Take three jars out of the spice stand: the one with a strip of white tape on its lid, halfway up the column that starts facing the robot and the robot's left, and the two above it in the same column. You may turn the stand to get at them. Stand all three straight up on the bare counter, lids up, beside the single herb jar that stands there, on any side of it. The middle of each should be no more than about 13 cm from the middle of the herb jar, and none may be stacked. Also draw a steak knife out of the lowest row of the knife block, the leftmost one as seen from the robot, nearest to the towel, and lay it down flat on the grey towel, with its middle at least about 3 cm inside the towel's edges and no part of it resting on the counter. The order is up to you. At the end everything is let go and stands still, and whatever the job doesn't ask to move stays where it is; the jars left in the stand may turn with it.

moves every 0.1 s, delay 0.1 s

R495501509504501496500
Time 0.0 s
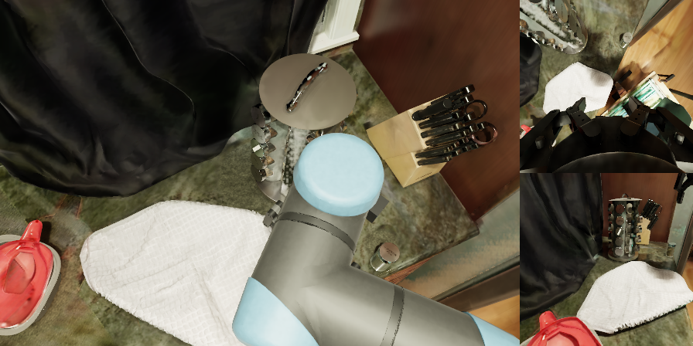C563 R515656290500600501574501433085

R489502518507501492500
R479503534514502486500
R473504543517503483500
R468505550520504479500
R467506552520504478500
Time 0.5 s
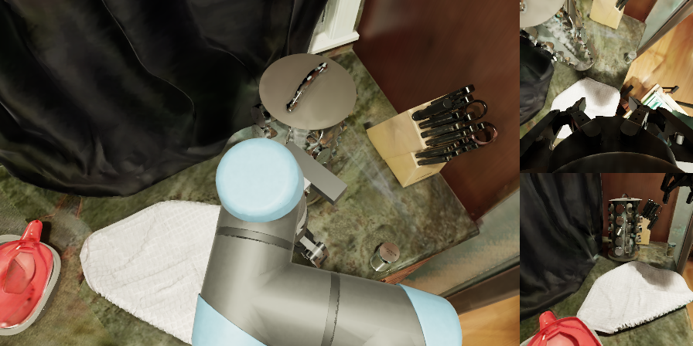C563 R506657305522595522571500430085

R466506553521503477500
R466506553521503478500
R466506552521503478500
R466506552521504478500
R467506550521504478500
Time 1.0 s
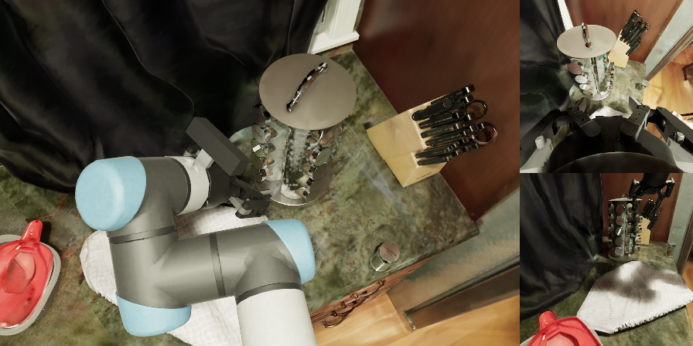C563 R492658331555568549567499426085

R469506549520503479500
R475505539516502483500
R480504530511502487500
R489503514505501493500
R495502506502500497500
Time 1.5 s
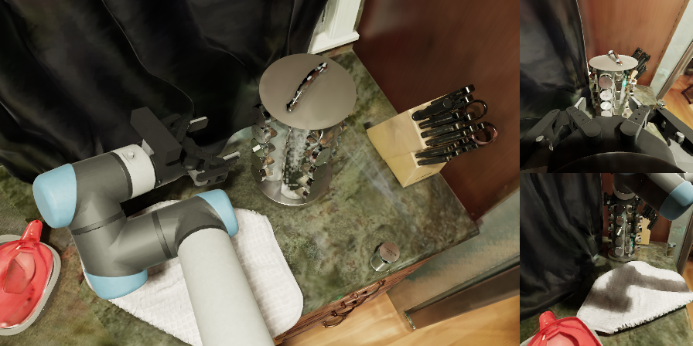C563 R482659348571539558563500423085

hold
hold
R499502499
R499503499
R500502499
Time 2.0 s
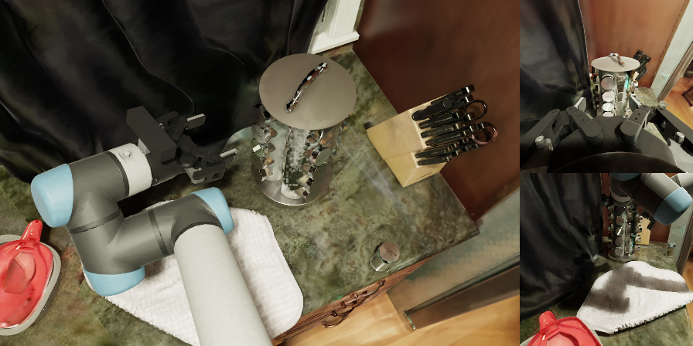C563 R481659348571539559564500423085

hold
hold
hold
hold
R508502506502501497474
R516503513505502494474
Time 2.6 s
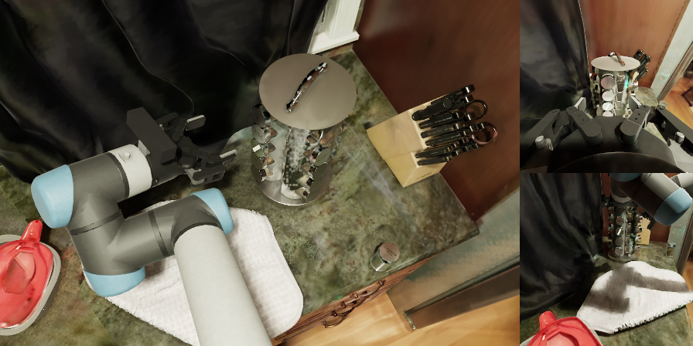C563 R482659348571538559564500423083

R528506522509503489477
R534507526511503487491
R536508527508503489500
R533508525505502492500
R526505520502501497500
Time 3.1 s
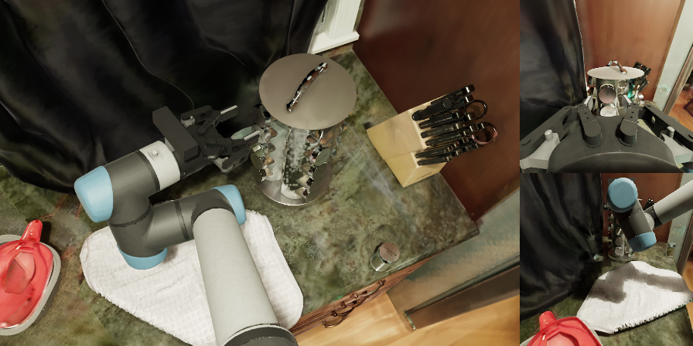C563 R496662358578518560561500421059

R520505515
R510502508
R505501504
R501499502501501500460
R501499501501501500460
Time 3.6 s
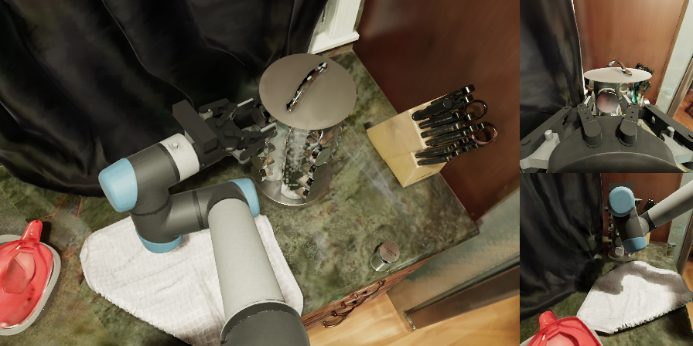C563 R501663362578517560561500420057

R501499501500500500460
R501500501500500500460
R500500501500500500460
R500500500500500500460
R500500500500500500460
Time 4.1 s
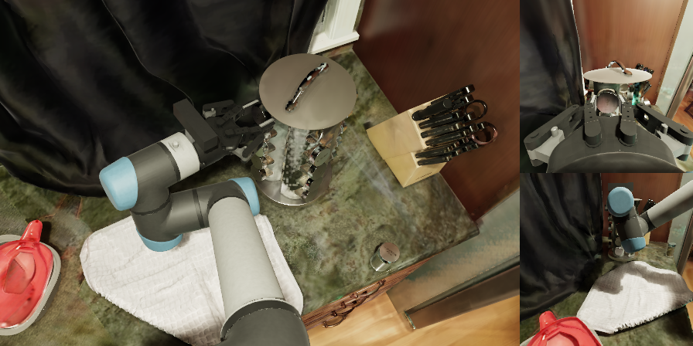C563 R501663362579517559560500420040

R490498492
R480495484
R466492473
R460491468
R460493460498499502490
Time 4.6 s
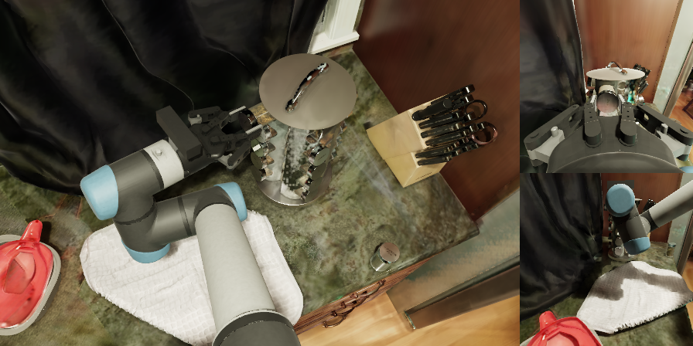C563 R491661355579517559560500420040

R464495456496499505490
R493506453489497514490
R518516453484496521490
R541525456479495525490
R543526461479495525490
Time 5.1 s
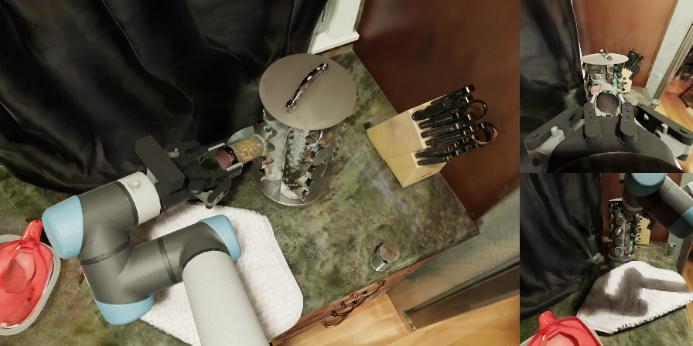C563 R489666335569545557564499423040

R547526468478495525490
R548527472478495524490
R553527477477495523490
R555528479477494523490
R559528479476494523490
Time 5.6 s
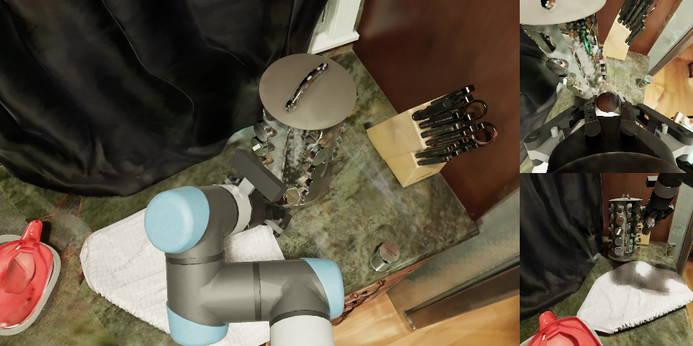C563 R511680322538585537571499429040

R561527477476494522490
R562525476477494520490
R560523476478494519490
R548518481483495515490
R538513485487496511490
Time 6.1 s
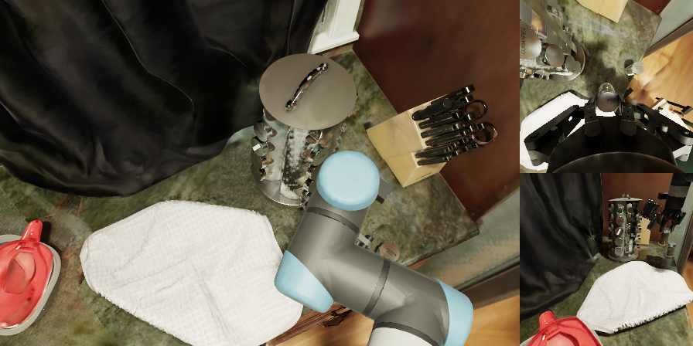C563 R538692310505600505578500437040

R520506493494497506490
R509502497497499502490
hold
hold
hold
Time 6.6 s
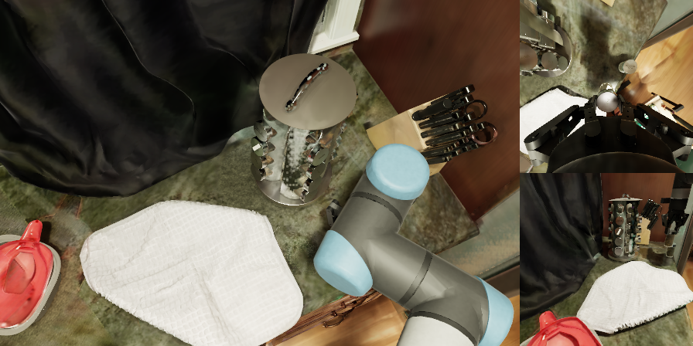C563 R543693308500600500579500438040

hold
R500511502
R501522503
R501540504
R501549505
R500549504
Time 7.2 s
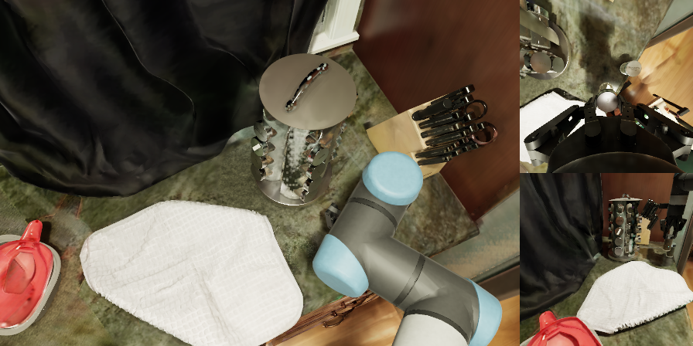C563 R543705310500600500579500438040

R499541504
R499528501
R499521500
R499510499
R499505499
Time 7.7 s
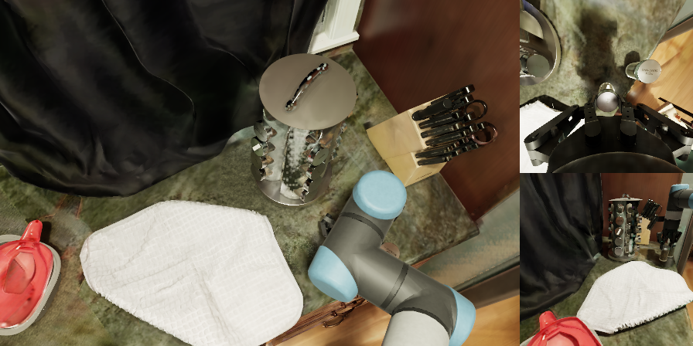C563 R543718311500600500579500438040

hold
hold
hold
R499500500500500500519
R499500500500500500519
R500500500500500500519
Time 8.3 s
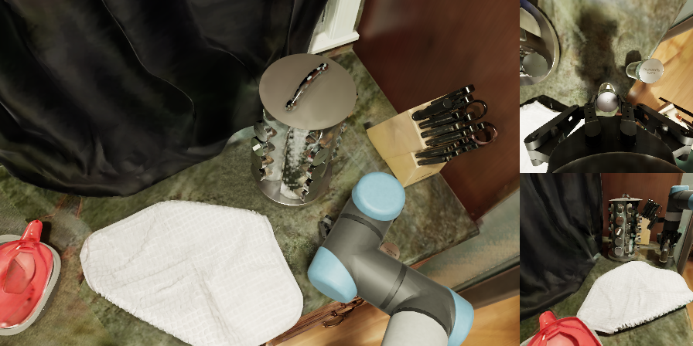C563 R543718311500600500579500438047

R500500500500500500513
hold
hold
hold
R500488500
R500476500
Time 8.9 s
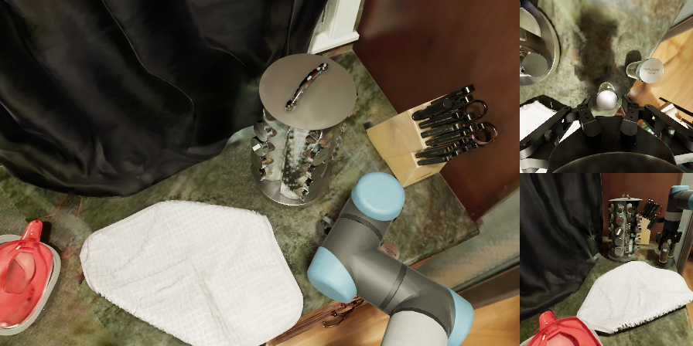C563 R543717311500600500579500438060

R491459504504501497500
R481452507509502493500
R463456513516504487500
R451467516521505482500
R444474519524506480500
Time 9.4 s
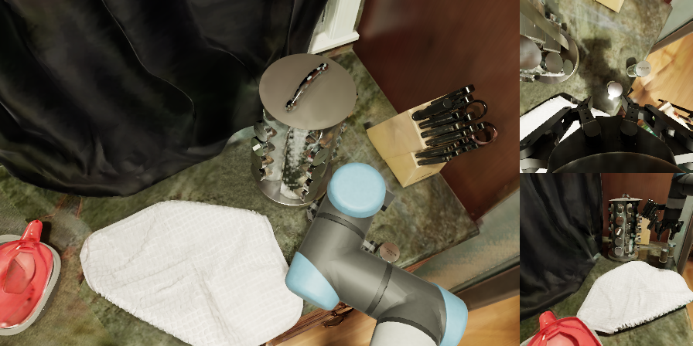C563 R532699315515598516576499435060

R445474518524506479500
R447474519523506479500
R448475519523506479500
R451476522523506479500
R453476523522506478500
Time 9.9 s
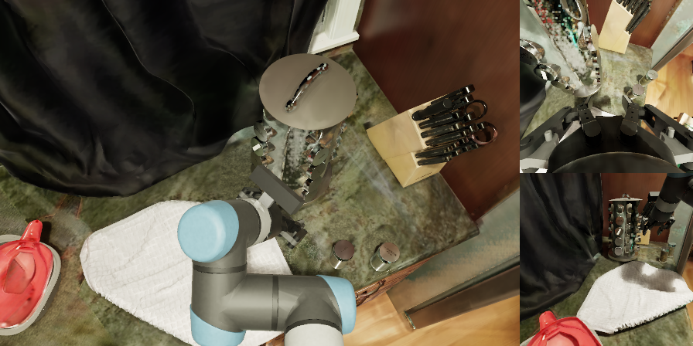C563 R508687324548574546569500428060

R458477531521505477500
R461477538521505477500
R466479547520505478500
R469479550519505478500
R478485544515504482500
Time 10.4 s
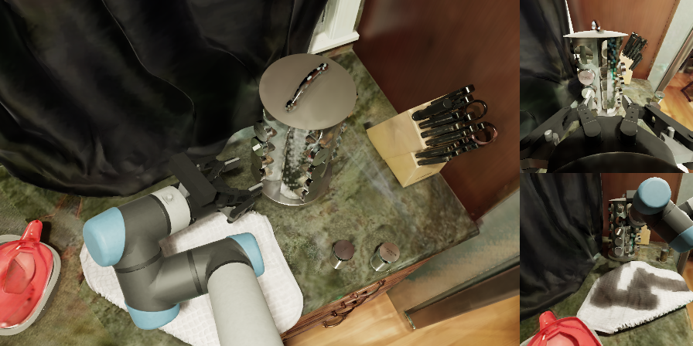C563 R491677343573534559562500422060

R484490535511503486500
R492496519505502494500
R496499508502500497500
hold
hold
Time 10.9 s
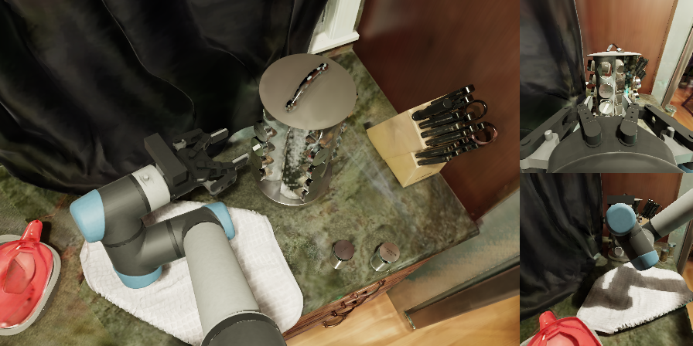C563 R487674352578519560561500420060

hold
hold
hold
hold
R509502508500501500500
R518504516
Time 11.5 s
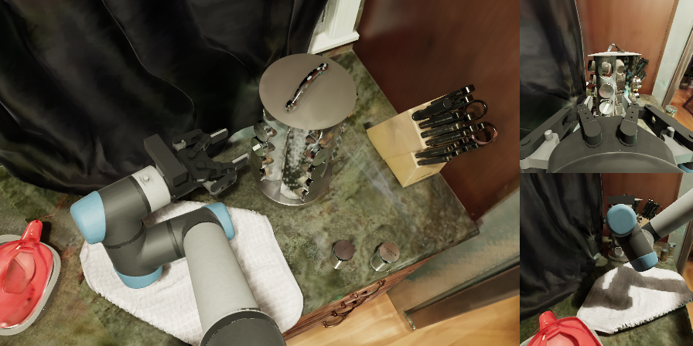C563 R488674352578519560561500420060

R529507525500502500500
R533508528
R530508524
R524506518
R513503509
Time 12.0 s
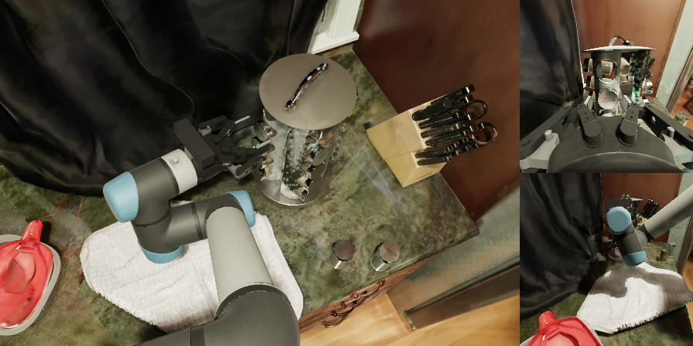C563 R500677362579519558559500420060

R506501504
R502500500500501500460
R502500500500501500460
R501500500500500500460
R501499501500500500460
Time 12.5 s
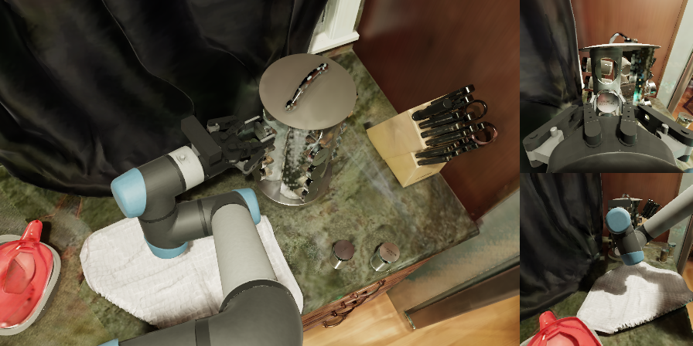C563 R501678363579519558559500419040

R501500500500500500460
R501500500500500500460
R501500500500500500460
R490497492
R480495484
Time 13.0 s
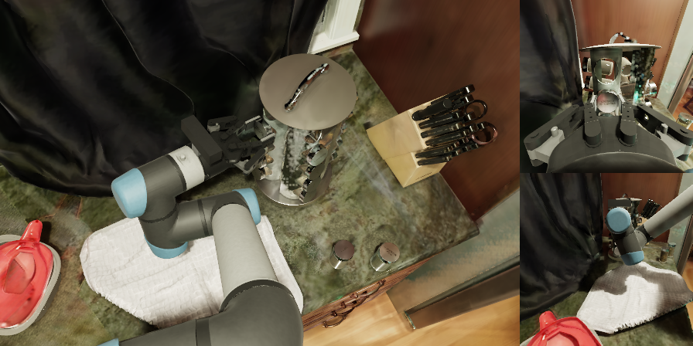C563 R501678363579519558559500419040

R465491473
R459489468
R461489459498499503490
R468491453496499506490
R502499448490497514490
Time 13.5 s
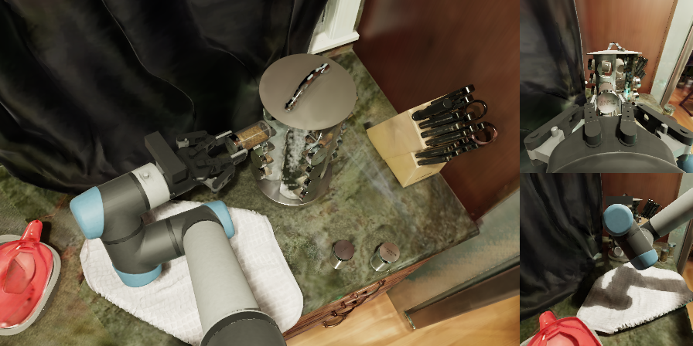C563 R485674348578523558559499419040

R531507447485495519490
R556513451481494523490
R559514456481495524490
R565515467480495524490
R568516474479495524490
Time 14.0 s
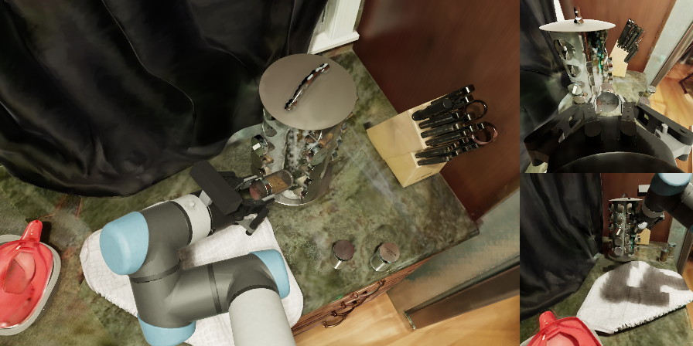C563 R506680326559563551566499424040

R571516488478494523490
R571516497477494523490
R571516510477493523490
R569515517476493522490
R565515526477493521490
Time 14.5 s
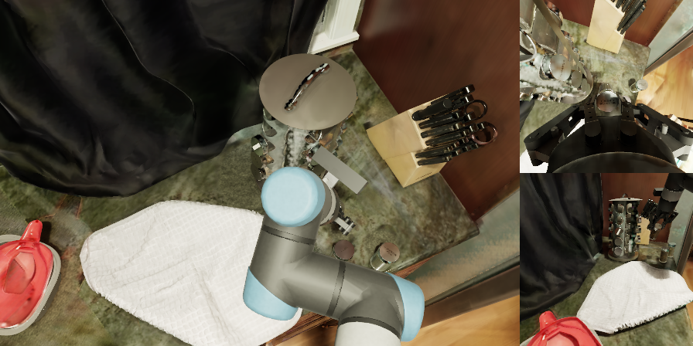C563 R538688326525594525573499432040

R561514530477493520490
R548511528482494516490
R537509523486495512490
R518504512493497506490
R508502505498499502490
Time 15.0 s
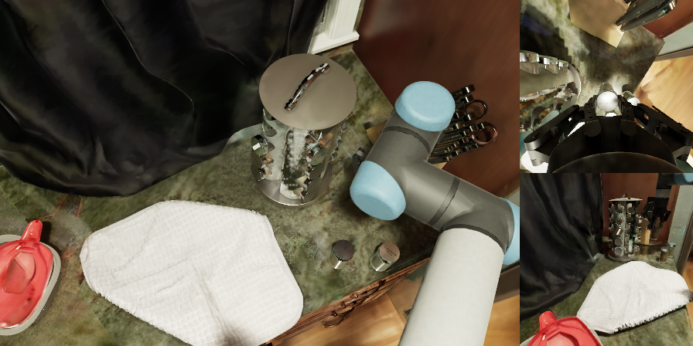C563 R559693336500600499579500438040

hold
hold
hold
hold
R500510500
R500521500
